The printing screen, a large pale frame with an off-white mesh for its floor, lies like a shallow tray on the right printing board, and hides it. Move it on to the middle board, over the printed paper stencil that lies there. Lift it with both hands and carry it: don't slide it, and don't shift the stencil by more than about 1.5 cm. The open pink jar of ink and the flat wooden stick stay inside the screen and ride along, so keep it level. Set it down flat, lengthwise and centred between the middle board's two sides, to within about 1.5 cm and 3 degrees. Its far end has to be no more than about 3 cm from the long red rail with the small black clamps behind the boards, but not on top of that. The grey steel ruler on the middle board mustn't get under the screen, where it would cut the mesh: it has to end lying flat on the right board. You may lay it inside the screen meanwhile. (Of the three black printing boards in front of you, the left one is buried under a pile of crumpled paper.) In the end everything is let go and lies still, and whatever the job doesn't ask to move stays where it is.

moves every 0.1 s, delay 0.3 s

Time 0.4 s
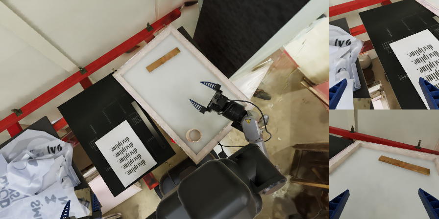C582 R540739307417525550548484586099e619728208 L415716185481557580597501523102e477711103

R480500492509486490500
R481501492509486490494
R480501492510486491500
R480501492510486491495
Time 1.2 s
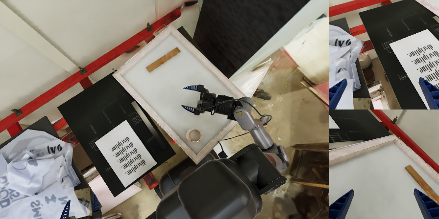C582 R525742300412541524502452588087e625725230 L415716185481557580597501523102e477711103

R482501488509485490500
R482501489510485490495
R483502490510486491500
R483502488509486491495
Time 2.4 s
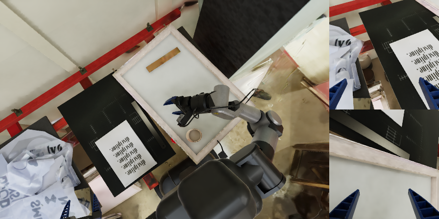C582 R506747285431572498434438543070e613716266 L415716185481557580597501523102e477711103

R487504486509486490500e472480529
R486504485510486490495e471476528
R489505487511486490500
R488505485510485490495
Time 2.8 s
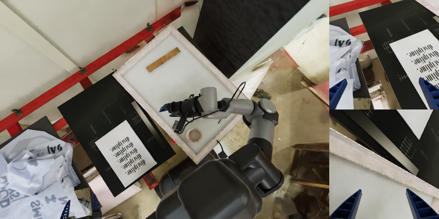C582 R502749279443582495419445520064e604710277 L415716185481557580597501523102e477711103

R487505483509485490500e463482517
R487504483509486491495e462478516
R490505485510486490500
R490506484510486490495
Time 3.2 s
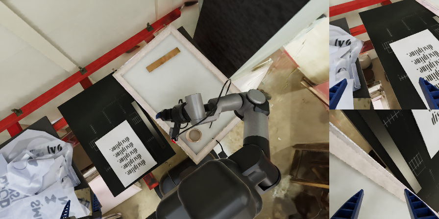C582 R497752272457590497410457495058e590703285 L415716185481557580597501523102e477711103

R489506482510485491500e458477507
R489506483510485490494e457469506
R490505485510486490500
R493502491506492495500
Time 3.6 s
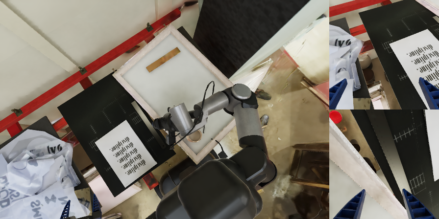C582 R494755265470595503408472472052e575696288 L415716185481557580597501523102e477711103

R495502492505493496500
R495504492506493494500e474478497
R494503491505492494500e472476495
R495501496505494496500
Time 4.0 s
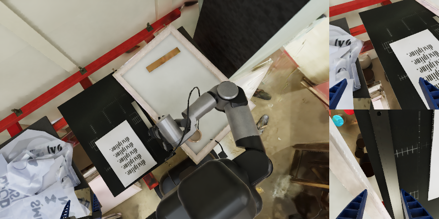C582 R492757261479597509411484457048e561688288 L415716185481557580597501523102e477711103

R496501496504495497495
R496502495503496497495
R497502495503496497500e485478496
R497502495503496498500e485473496
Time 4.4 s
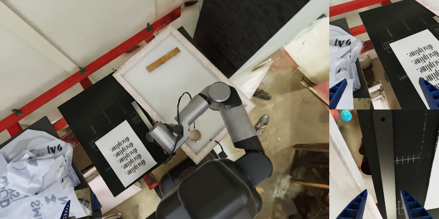C582 R490758258484598513415493448047e553681286 L415716185481557580597501523102e477711103

R496500499504496498500
R497500498502497498500
R498500499e493489496
Re496489498
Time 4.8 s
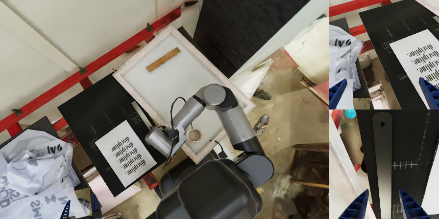C582 R489759256487598516418498443044e548676284 L415716185481557580597501523102e477711103

R499499502
hold
hold
hold
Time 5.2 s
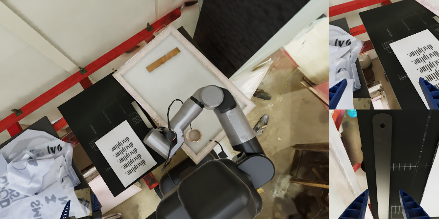C582 R489759255488598517419500442044e546674283 L415716185481557580597501523102e477711103

hold
R500508500
R500516500
R502523499e493499496
R502525499e492497495
R501518502
R501514501
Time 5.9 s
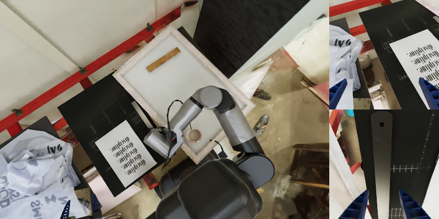C582 R488765255487598516418499442044e545675283 L415716185481557580597501523102e477711103

R501508499500500499460
R502504499500500499460e496496498
R500501499500500500470e497494498
R501500500500500500475
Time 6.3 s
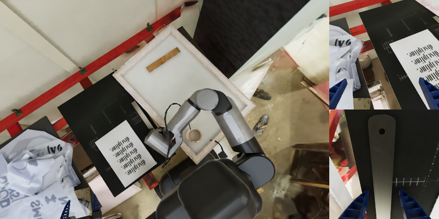C582 R488770256488598517418500442030e543674282 L415716185481557580597501523102e477711103

R501500499500500500475
R501501499500500500475
R501495500
R501489500
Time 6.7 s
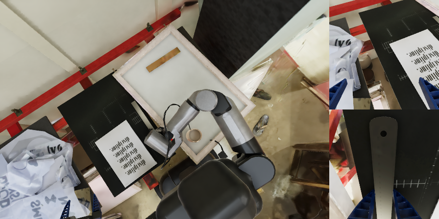C582 R488770255488598517418500442026e543673281 L415716185481557580597501523102e477711103

R499479501
R498473500e500473499
R497476501e499472497
R497481502
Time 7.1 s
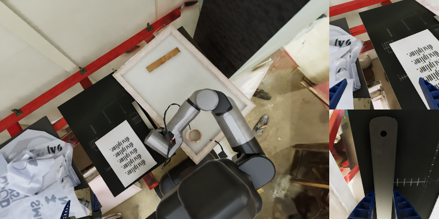C582 R489767255489598517418500443026e543670282 L415716185481557580597501523102e477711103

R499490502
R499496501
hold
hold
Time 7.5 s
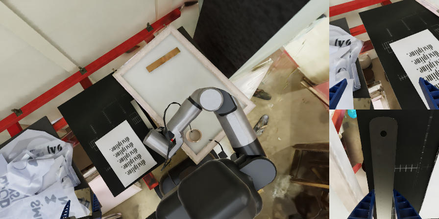C582 R489759255488598517418500443026e543664281 L415716185481557580597501523102e477711103

hold
R503497506500502500490
R508496513500503500490
R514493522501505500490
R518492527501507500490e521485509
R517493525501507500490e519485507
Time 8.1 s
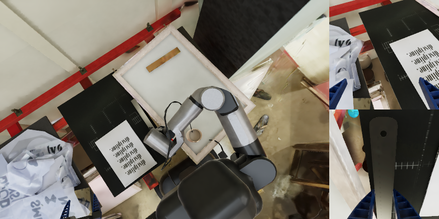C582 R490758258488598517417500444026e546662283 L415716185481557580597501523102e477711103

R516492526501506500490
R518492528501507500490
R520492530501507501490
R522493528501507501490
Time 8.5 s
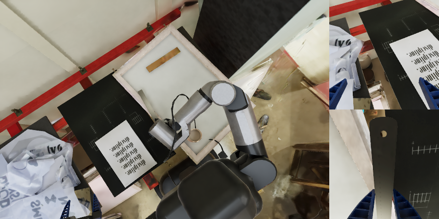C582 R497755268490598519412501452026e554658286 L415716185481557580597501523102e477711103

R524494527501508500490
R525495527501508500490
R527497525501508500490
R529499523501508500490
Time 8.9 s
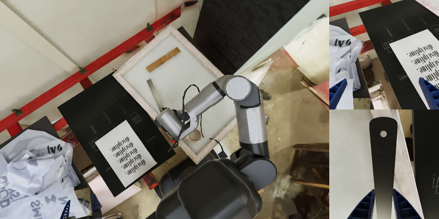C582 R505752280491597522408500461026e565655289 L415716185481557580597501523102e477711103

R530500522500508500490
R532501520500508500490
R533502518501508500490
R533503516501508500490
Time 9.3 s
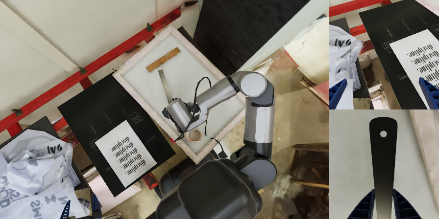C582 R516750290493597524404501472026e577653291 L415716185481557580597501523102e477711103

R534505513500508500490
R535507511500508500490
R535507511500508500490
R536507510500508500490
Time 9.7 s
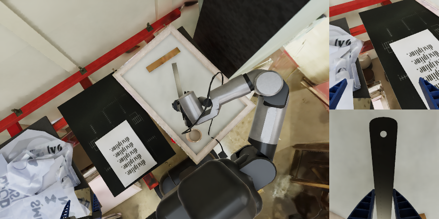C582 R529751298496596527402501483026e589652290 L415716185481557580597501523102e477711103

R536507509501508500490e533508493
R536508508500507500490e533509491
R536511508500507500490
R535512509501508500490
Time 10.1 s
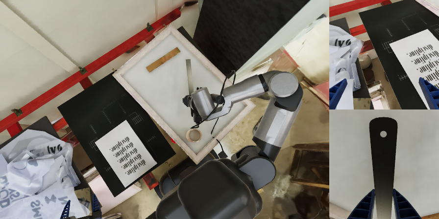C582 R543753303498596529400500493026e601653288 L415716185481557580597501523102e477711103

R535513507500508500490
R526522505499504500490
R519531503499501500489
R512522500
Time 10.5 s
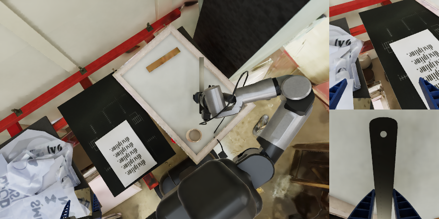C582 R557757307501595530400500503012e611656285 L415716185481557580597501523102e477711103

R507514498e501512502
R500500500
R500500500
R499500502
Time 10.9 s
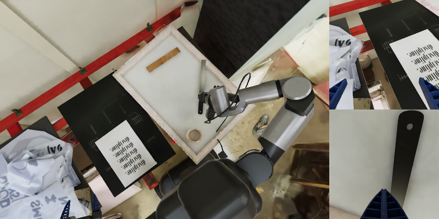C582 R561765308500596529400499504000e614658284 L415716185481557580597501523102e477711103

hold
hold
hold
R502494504501495500540
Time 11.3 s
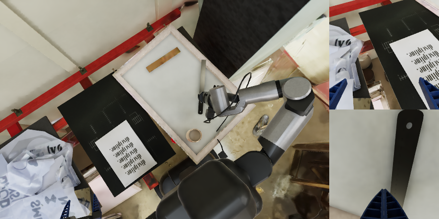C582 R561765308501596529400500504000e615658284 L415716185481557580597501523102e477711103

R505486508501490500540
R510482514502487501540
R511482519502485501521
R516489522501485501509
R518495527502485501500
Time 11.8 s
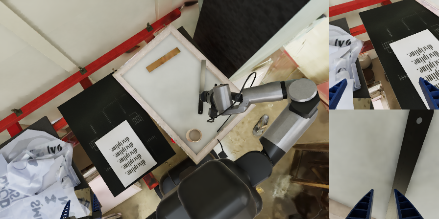C582 R563761311496595530401499490043e619656280 L415716185481557580597501523102e477711103

R522499528502486500500
R522500527501486500500
R522499528501486500500
R521499527502487500500
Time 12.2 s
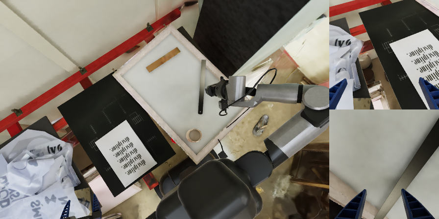C582 R569758320488595529407499464051e626652274 L415716185481557580597501523102e477711103

R514500518502493500500
R513501515501494500506
R511500513500491500506
R513500515501494500500
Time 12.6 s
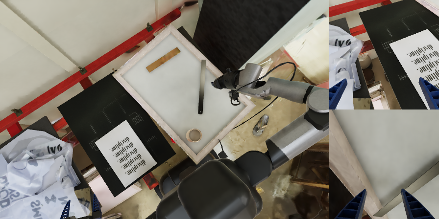C582 R575758330482594529415500448051e629652271 L415716185481557580597501523102e477711103

R509500512501495500500
R506501506
R504501505500498500500
R504501505500496500500
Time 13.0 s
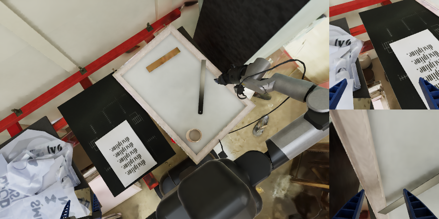C582 R579758335479594527422500437057e629652271 L415716185481557580597501523102e477711103

R505501506
R505501505500498500500
R504501504500497500500
R505500505500498500500
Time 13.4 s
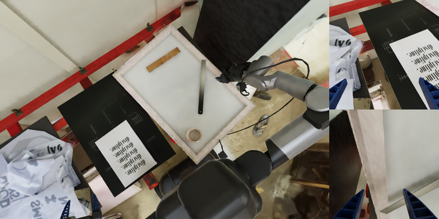C582 R580758337478594527425501434057e628652272 L415716185481557580597501523102e477711103

R503500504500498500500
R503501502
hold
hold
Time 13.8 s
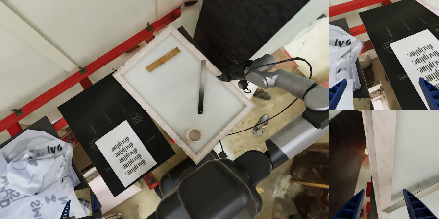C582 R581757339476594526428501431057e628653272 L415716185481557580597501523102e477711103

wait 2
L500501501e499501501
L501502506501502500500e497503503
L502505513502504500500e494506506
L503508519502505500500e491509509
L505509525503507500500e488512512
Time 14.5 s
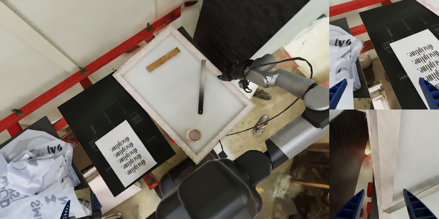C582 R582758339476594526428501431057e628653272 L415717185481557580598501522102e476711104

L507510532503509500500e486514515
L509511537504511500500e483515519
L513511543504513502500e482516522
L517511548504514502500e481516526
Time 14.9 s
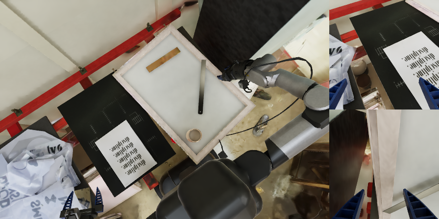C582 R582758339476594526428501431057e628653273 L417721195489554583599501512102e472716108

L523510553504516503500e479516529
L527509556504518504500e477515533
L533507559504520505500e476513536
L538505559504521507500e477511539
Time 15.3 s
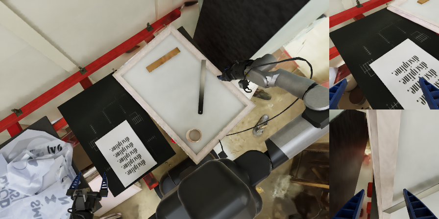C582 R582758339476594526428501431057e628653273 L424726214505550587600504492102e464722118

L544504559504522509500e477508541
L548503557504523510500e478505543
L552503553503524512500e479502545
L556504549503524514500e480498546
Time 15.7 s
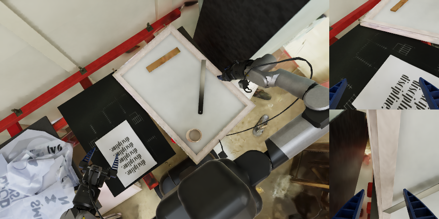C582 R582758339476594526428501431057e628653273 L439729238526547584592515464102e455726134

L558504544503524516500e481495546
L557506537503524517500e483491546
L556508531503524519500e485488545
L553511526502524520500e486485544
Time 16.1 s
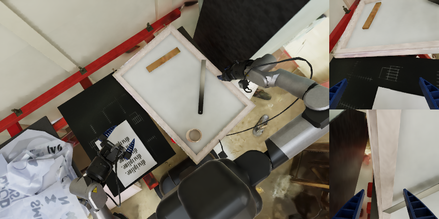C582 R582758339476594526428501431057e628653273 L461731258543551574569534436102e447726152

L549512521503523521500e488482543
L542515516503522523500e490480540
L536518511503522523500e492478537
L529519508503521523500e494477535
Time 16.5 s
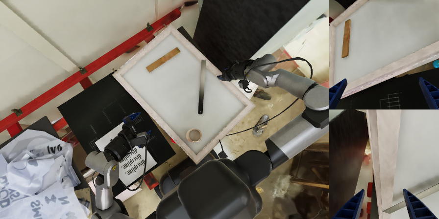C582 R582758339476594526428501431057e628653273 L483736270550562560532551420102e441720169

L522520506503519523500e495476532
L515520505503518523500e497476529
L508520504503516522500e498477526
L503518503502515521500e499477522
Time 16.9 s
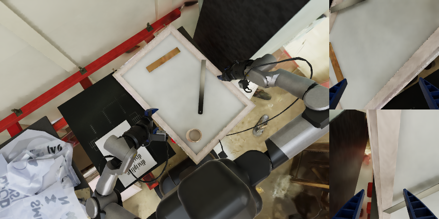C582 R582758339476594526428501431057e628653273 L495744273543576549488558420102e438712183

L498516502502513519500e499478520
L495514503502511518500e500480516
L492512503502510516500e500482514
L492509503502509513500e500485511
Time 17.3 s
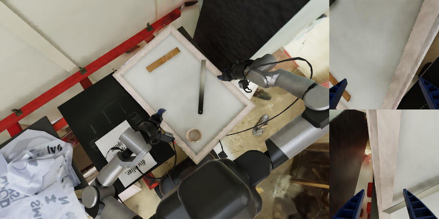C582 R582758339476594526428501431057e628653273 L497751274529585543455552428102e438703193

L492507503501506510500e500488508
L493505502501504508500e501491506
L496503502501503505500e501495504
Le500498502
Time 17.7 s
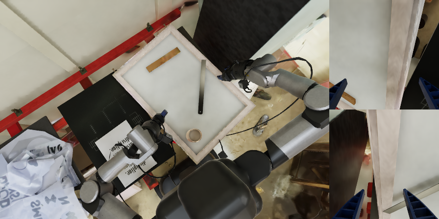C582 R582758339476594526428501431057e628653273 L494756275517589542437543435102e438697197

hold
hold
hold
hold
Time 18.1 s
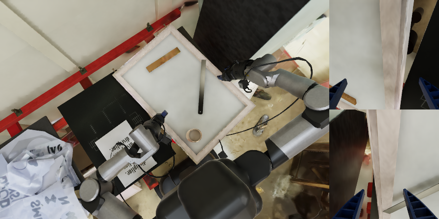C582 R582758339476594526428501431057e628653273 L493756275515589542434541437102e438695199

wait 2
R500502500 L500502500496500504490
R500505500 L499504499493500507490
R500509500 L501505500491500510480
R500511500 L500507499489500513485e523473533
R500513500 L501505500489501513477e526469533
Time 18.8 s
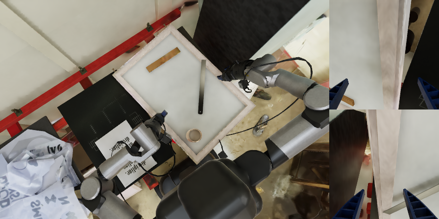C582 R582759339476594526428501431057e627653273 L493757276510592538432534435093e441693203

R500514500 L497503502490501513484
R500511500 L498504500492500509491
R501509500500500500496 L500508500495500505489
R500508501 L500512499496500504490e513485511
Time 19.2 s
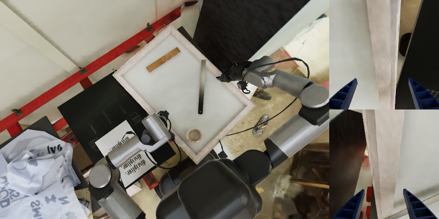C582 R582764339476594526428501431057e626655275 L492760275493597522428511432065e449686214

R500508500 L500513498496500504495e514482511
R500505500 L497506501498500504500
R500503501 L499507500
R500502501 L500509499
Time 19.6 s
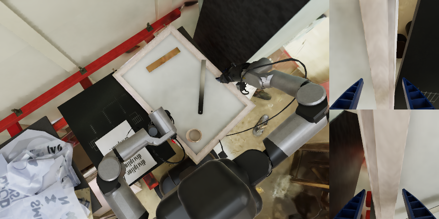C582 R582767339476594526428501431053e625656276 L493764275487598516427501432055e455683219

R500502501 L500510499e504490503
R500502500 L500510499e505487504
L498504501
R499501500500500500460 L499502499500500500460
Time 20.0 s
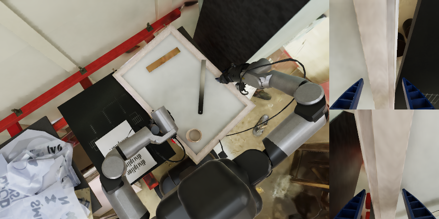C582 R582768339476594525428500431053e625657277 L493768275487598515427501431055e458680220

R499501500500500500460 L500501499500500500460
R500500501500500500460 L500501499500500500460
R500500501500500500468 L501501499500500500468
R500500501500500500468 L501501499500500500468
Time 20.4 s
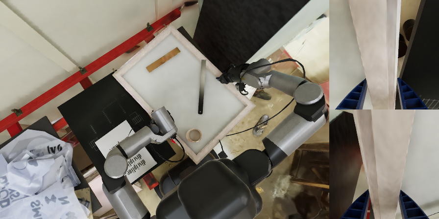C582 R582769339476594525428500431033e625657277 L492769275486598515427500431033e459678221

R500500501500500500468 L500501499499500500468
R500497501 L500498499
R500495501e505501496 L501496499
R500490501 L500491499
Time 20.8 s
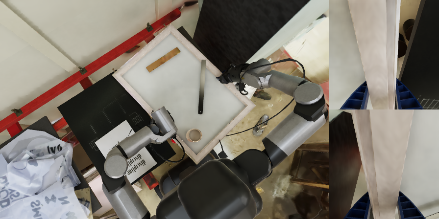C582 R582769339476594525428500431033e625657277 L492769275486598515427500431033e459678221

R500486502 L500486500e501482501
R498482504 L498483502e501479501
R498481506 L497482504
R497486506 L498488504
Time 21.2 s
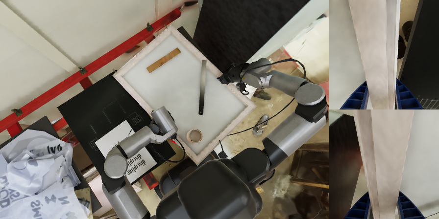C582 R582767338477595523428500431033e626657276 L493767274487598514427500431033e459676221

R498492505 L498494503
R498495504 L498496502
R498495504 L498496502
R498494505 L498496502
